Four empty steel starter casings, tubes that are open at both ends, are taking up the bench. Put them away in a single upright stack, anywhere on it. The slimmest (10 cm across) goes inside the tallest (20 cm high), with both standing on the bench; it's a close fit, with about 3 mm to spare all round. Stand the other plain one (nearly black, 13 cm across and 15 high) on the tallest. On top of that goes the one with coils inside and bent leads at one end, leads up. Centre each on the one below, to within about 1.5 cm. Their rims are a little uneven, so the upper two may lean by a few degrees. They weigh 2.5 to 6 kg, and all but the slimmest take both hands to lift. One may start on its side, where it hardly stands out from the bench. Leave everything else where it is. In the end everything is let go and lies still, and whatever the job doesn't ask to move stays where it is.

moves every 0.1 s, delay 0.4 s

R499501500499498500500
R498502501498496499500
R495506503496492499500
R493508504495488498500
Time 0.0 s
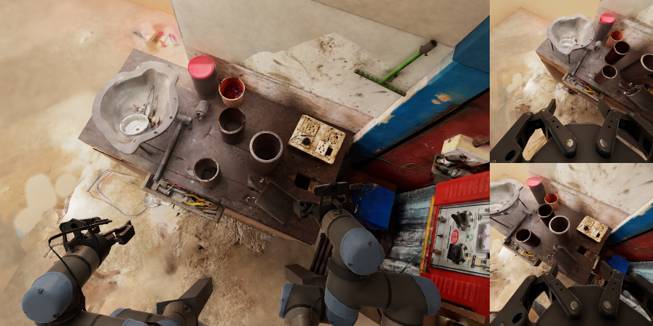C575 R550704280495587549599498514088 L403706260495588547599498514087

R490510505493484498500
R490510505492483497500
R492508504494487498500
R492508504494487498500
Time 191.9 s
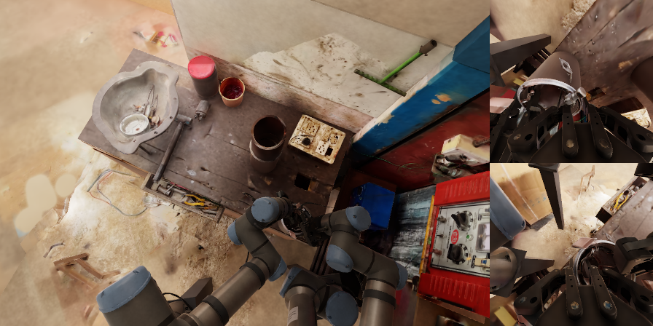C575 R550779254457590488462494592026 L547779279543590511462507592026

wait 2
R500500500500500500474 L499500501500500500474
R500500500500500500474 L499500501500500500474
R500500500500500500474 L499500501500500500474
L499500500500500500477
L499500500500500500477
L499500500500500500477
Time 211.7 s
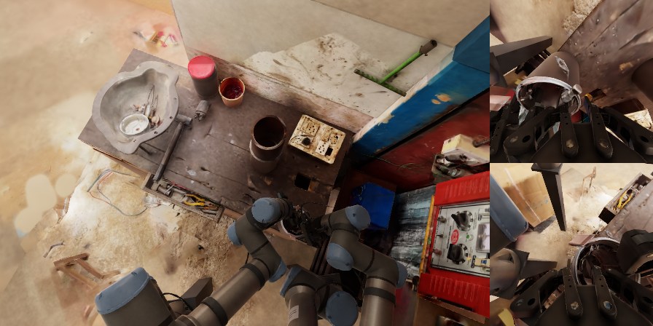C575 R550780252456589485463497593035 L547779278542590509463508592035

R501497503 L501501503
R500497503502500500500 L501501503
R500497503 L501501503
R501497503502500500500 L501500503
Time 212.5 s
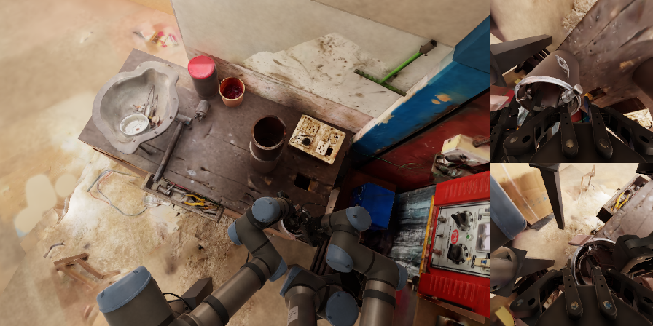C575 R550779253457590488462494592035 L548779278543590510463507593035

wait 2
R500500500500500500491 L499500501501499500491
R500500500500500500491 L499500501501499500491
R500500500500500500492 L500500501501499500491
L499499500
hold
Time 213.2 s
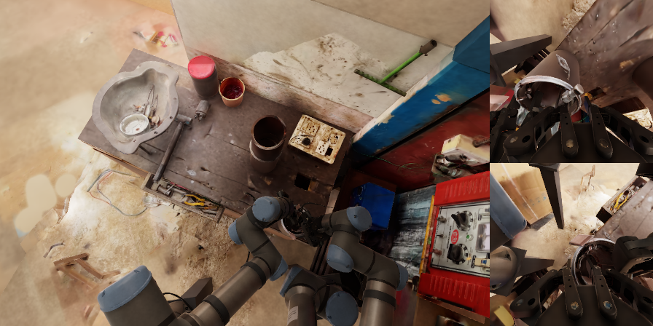C575 R551779254457590489462493592034 L548779279543590510463507593035

L500500500
L500500500
hold
L499500498
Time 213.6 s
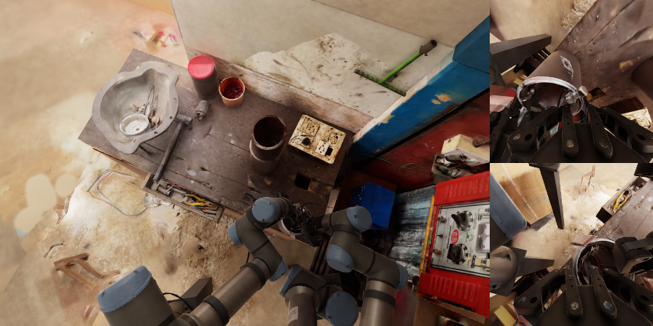C575 R551779254457590489462494592026 L547779278542590510462507592026

hold
hold
hold
hold
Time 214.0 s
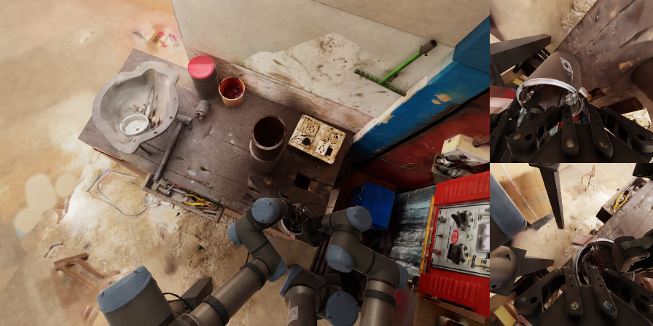C575 R551779254457590489462493592026 L547780278542590511462507592026

R500500500500500500474 L500499500499500500473
R500500500500500500474 L500500500499500500473
R500500500500500500475 L500500500499500500474
R500500500 L500500500500500500477
R500500500 L500500500500500500477
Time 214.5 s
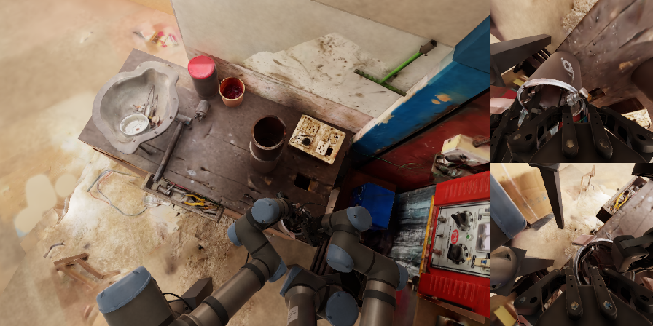C575 R551779254457590488462494592025 L547779278542590511462507592026

R498505502 L500500499500500500477
R498505503500500500514 L499500499
R499504501
R499502499 L500500499
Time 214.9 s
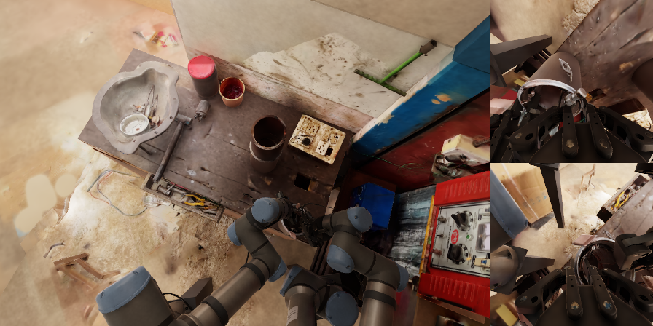C575 R552778253458590489462494592023 L547779278542590510462508592022

R499504501500500500493
R498503500499500500486
R499501499499500501488
R499500500500500501511 L500500500500500500514
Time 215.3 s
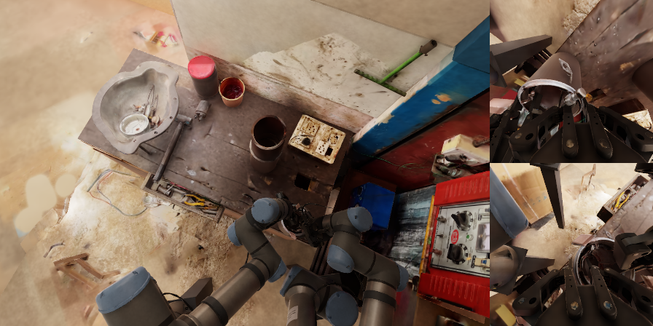C575 R552779254458590489462494592037 L547779278542590510462508592022

R500498498500500501511 L500500500500500500512
R500500500500500500511 L500500500500500500512
R500500500 L500500500500500500507
hold
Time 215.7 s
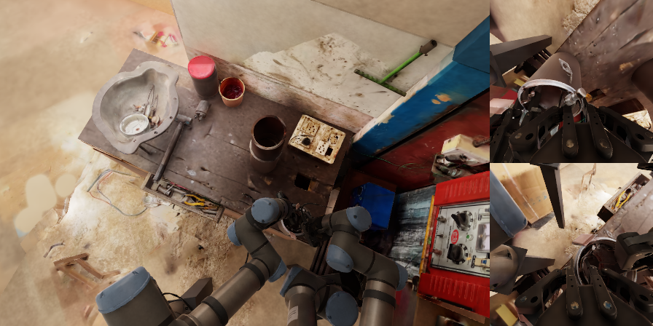C575 R551779253458590488462494592023 L547779278542590510462507592022

hold
hold
hold
L501500500
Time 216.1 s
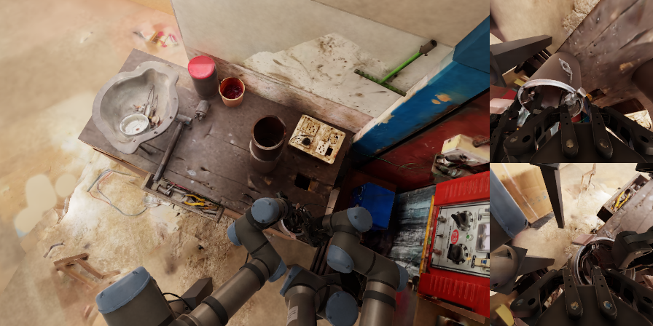C575 R551779253458590489462494592034 L547779278542590510462507592034

R498500499 L502500501
R498500499 L502500501
R498499499 L502501501
R498499499 L502501501
R498499499 L503501501501500500500
R498500500 L503501501
R498500500 L502501501
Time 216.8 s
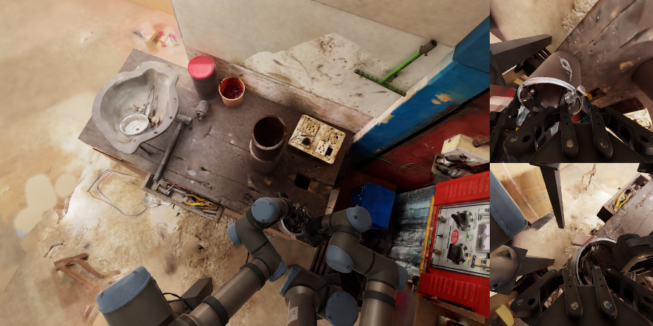C575 R551779253458590488462494592034 L547779278543590510462507592034

hold
hold
hold
hold
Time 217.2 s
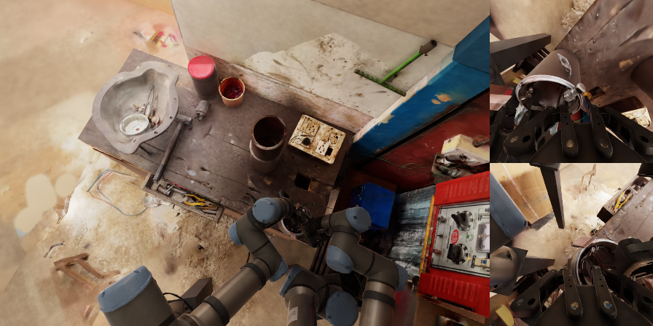C575 R551779253458590488462494592034 L548779279543590511462506592034

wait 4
R499500500500500501491 L501501499500501500491
R499500500500500501491 L501501499500501500491
R499500500500500501492 L501500499500500500491
hold
L499500500
L499500501
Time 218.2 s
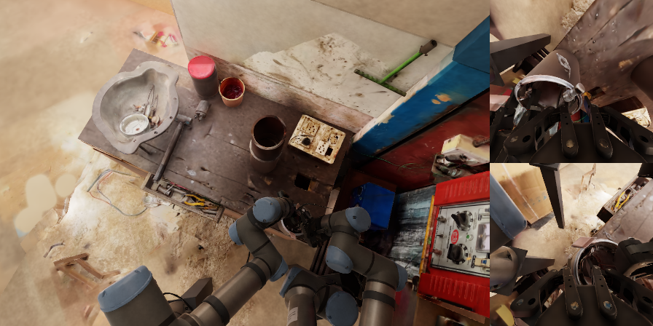C575 R550778253457590489462494592026 L548779279543590511463507593026

hold
hold
hold
hold
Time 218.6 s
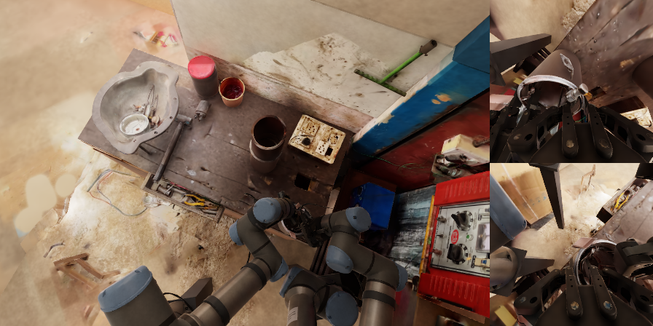C575 R550778253457590489462494592026 L548779279543590511462507592025

R500500499500500500474 L500500500500500500474
R500500499500500500474 L500500500500500500474
R500500499500500500475 L500500500500500500474
hold
hold
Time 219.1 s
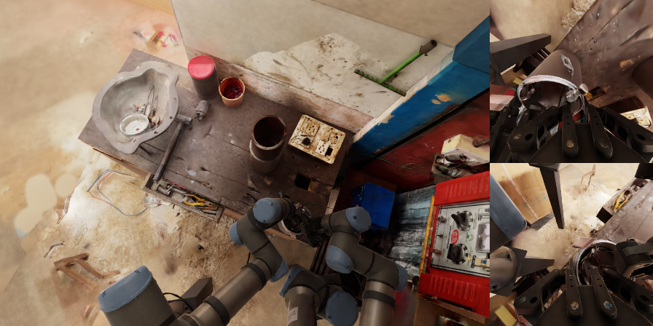C575 R550778253457590489462494592025 L548779278543590511462507592025

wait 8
R499500499 L500499500
L501498500
L501498501
L501497501
L501497501501500499490
L502497501
L502496501
L502495502
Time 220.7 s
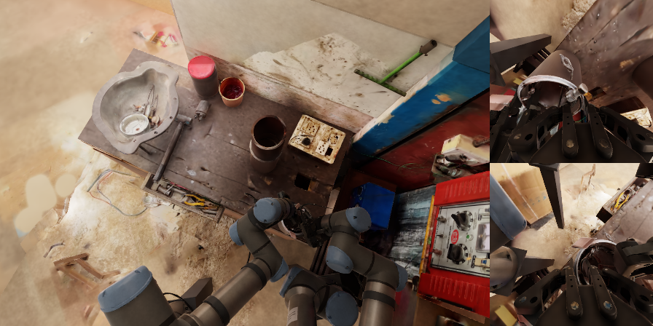C575 R550778253458590489462494592025 L548779278542590511462507592025

R499500500 L502495502
L503494502
L503494502501500498490
R499499500 L503494502
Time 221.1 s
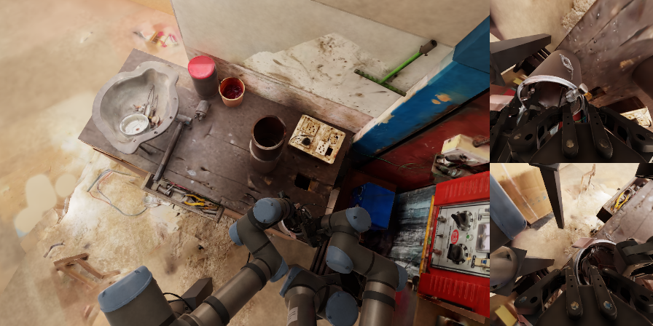C575 R550778253458590489462494592025 L548779278543590511462507592025

L504493502
L504493502
L503492502
R499498500 L503492502
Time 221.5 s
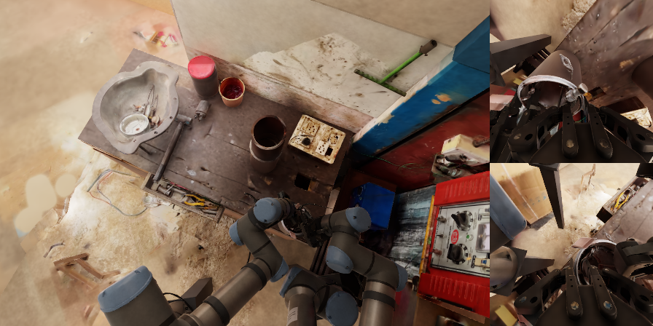C575 R550778253458590489462494592025 L548779278542590511462507592025

R499498500 L503492502
R499498501 L504492502
R499498501 L503491502
R499497501 L503491502
R499497500 L503490502
R499496501 L504490502
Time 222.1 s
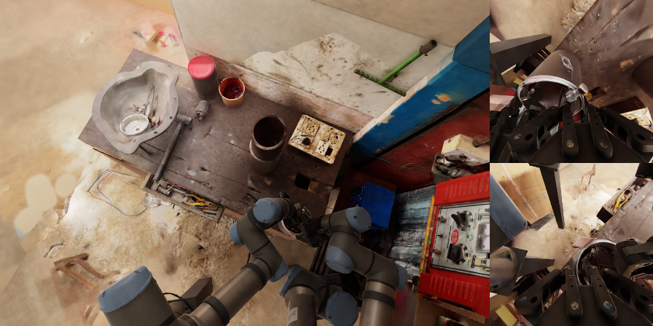C575 R550778253458590488462494592025 L548779278542590511462507592025

R499496501 L504489502
R499495501 L504489502
R499496500 L503489502
R499495501 L503489502
R499497501 L503490502
R499497501 L504491503
